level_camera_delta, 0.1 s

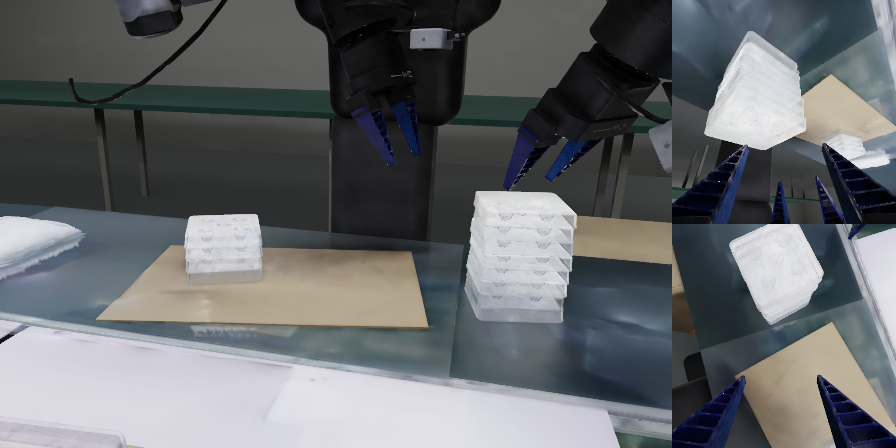R 91 138 724, 40 89 -24, -52 1 -85, 75. L 219 140 597, -30 88 38, -79 -1 -61, 77. Camera 318, 0 31 95, 100 -1 0

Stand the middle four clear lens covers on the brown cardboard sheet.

R515503496500501501501 L524501491499499499501
